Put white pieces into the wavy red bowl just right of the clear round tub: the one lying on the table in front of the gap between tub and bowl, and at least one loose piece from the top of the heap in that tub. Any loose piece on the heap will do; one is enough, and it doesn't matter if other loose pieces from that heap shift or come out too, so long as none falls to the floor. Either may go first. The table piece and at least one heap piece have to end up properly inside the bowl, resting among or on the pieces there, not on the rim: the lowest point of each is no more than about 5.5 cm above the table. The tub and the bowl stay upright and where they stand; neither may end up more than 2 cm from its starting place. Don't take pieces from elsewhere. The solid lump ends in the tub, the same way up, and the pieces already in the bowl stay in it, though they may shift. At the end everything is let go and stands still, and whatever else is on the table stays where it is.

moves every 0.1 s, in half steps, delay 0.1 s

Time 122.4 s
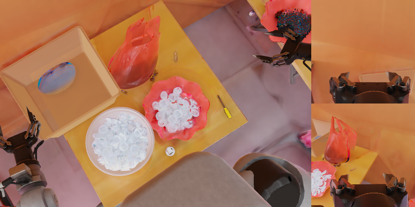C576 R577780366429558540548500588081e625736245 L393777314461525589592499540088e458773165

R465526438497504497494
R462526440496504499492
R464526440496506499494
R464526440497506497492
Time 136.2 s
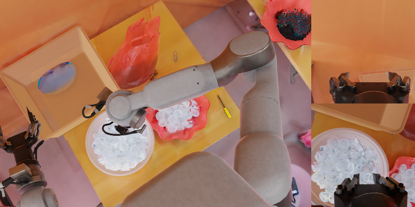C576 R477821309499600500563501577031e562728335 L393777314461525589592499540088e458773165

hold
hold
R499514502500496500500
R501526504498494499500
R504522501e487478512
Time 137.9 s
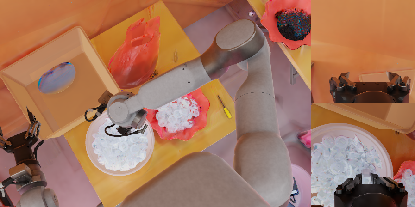C576 R477831310499600499559501580018e555718339 L393777314461525589592499540088e458773165

R500502500500500500485
R500502500500500500485
R500500500500500500485
hold
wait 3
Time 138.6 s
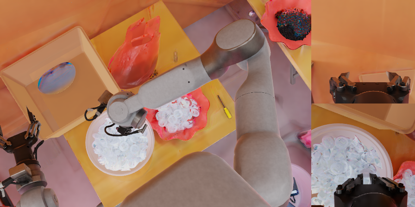C576 R477831310499600499560501580015e555718339 L393777314461525589592499540088e458773165

hold
hold
hold
R496496505
R490490509
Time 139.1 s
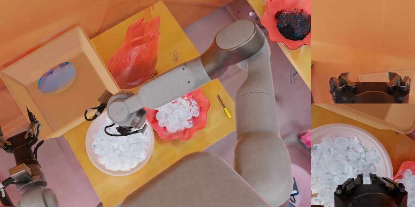C576 R477831310499600499559501580015e555718339 L393777314461525589592499540088e458773165

R486484514
R484478515e479464511
R487472512e478454513
R486464514
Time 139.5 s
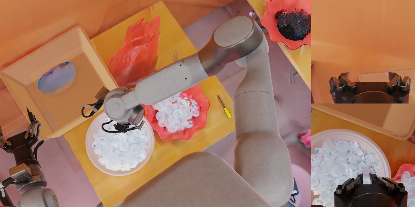C576 R475828312499600499560502580015e553715340 L393777314461525589592499540088e458773165

R492458505
R495452502
R496468501
R496486501e494482504
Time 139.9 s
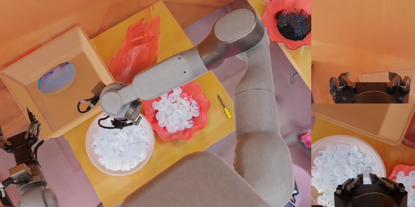C576 R474820314499600499560501580015e552709342 L393777314461525589592499540088e458773165

Re495486502
hold
hold
hold
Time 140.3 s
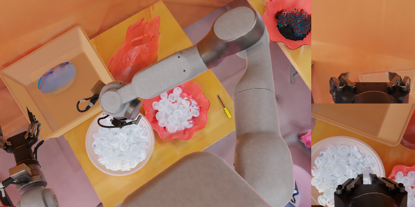C576 R473819314499600499560501580015e552707342 L393777314461525589592499540088e458773165

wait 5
R518490504
R535478509
R557480514
R567488516
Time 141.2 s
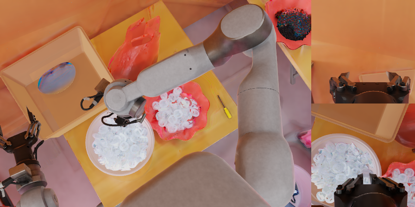C576 R478816315499600499560501580015e557704342 L393777314461525589592499540088e458773165

R571496515e563468495
R569498514e560466494
R570502517
R570508517
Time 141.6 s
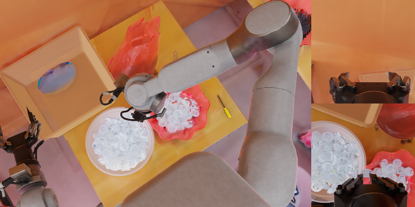C576 R491815319499600499560501580015e569699341 L393777314461525589592499540088e458773165

R567518514
R564528512e545486487
R541522504e516480497
R527524508
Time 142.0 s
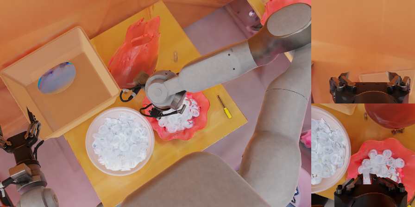C576 R503819321498600499559502581015e580698339 L393777314461525589592499540088e458773165

R520534509
R530540506
R519524505e490488505
R512520502e480484508
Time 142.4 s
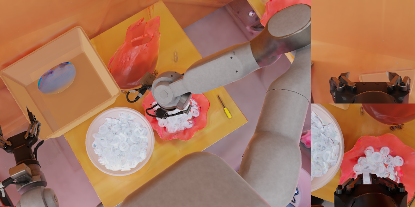C576 R508825322499600499559502581015e581698338 L393777314461525589592499540088e458773165

R502520505
R505522504
R506520502
R506518502e478490507
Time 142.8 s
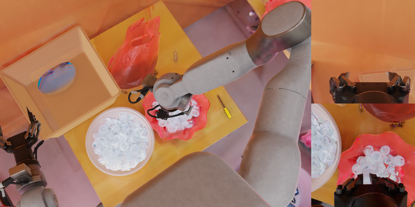C576 R508828322499600499559501580015e577696339 L393777314461525589592499540088e458773165

R506516502e473484509
R504512506
R504514506
R503512503
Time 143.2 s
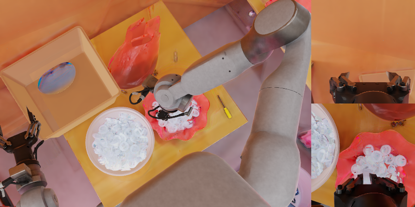C576 R508831322499600499559501580015e574695341 L393777314461525589592499540088e458773165

R504508501500500500514e488492504
R504504501500500500514e488490504
R502500505503500499512
hold
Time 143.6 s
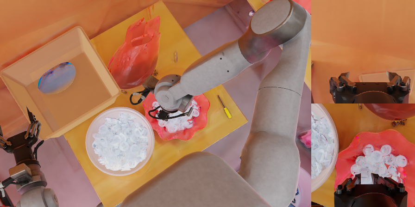C576 R509832323499600499559501580026e572694341 L393777314461525589592499540088e458773165

hold
hold
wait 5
R503476499
R503454499
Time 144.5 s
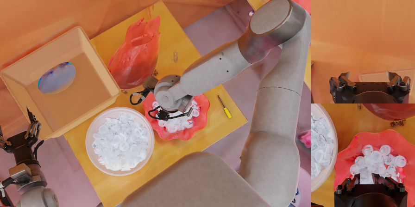C576 R509832323499600500559501580028e573693341 L393777314461525589592499540088e458773165

R506434502
R511426500
R518424498e545446482
R521426495e546446478
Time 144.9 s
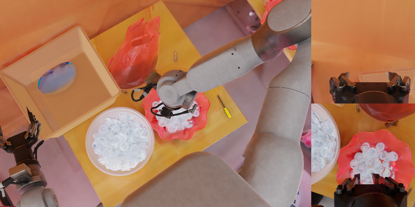C576 R512819322499600500560501580028e580687338 L393777314461525589592499540088e458773165

R529426496
R534430495
R518458496
R503486499e506484494
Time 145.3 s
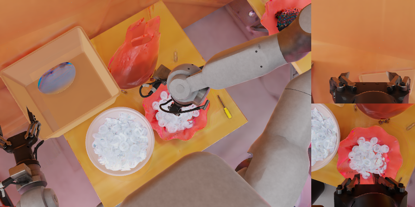C576 R518806321499600500560501580028e591679333 L393777314461525589592499540088e458773165

Re493488502
hold
hold
R497498501
